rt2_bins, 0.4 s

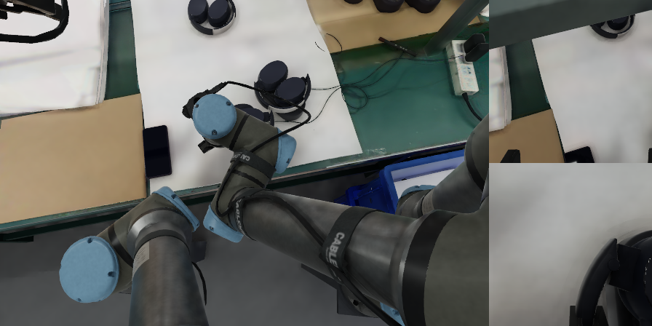R 351 108 86, 26 10 -96, 65 -76 10, 10. L 381 353 483, 49 -2 -87, -1 -100 2, 88. Camera 78 -5 799, 27 6 -96, 8 -100 -4

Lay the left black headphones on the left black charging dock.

0 128 128 125 128 128 128 254 128 128 128 128 128 128 0
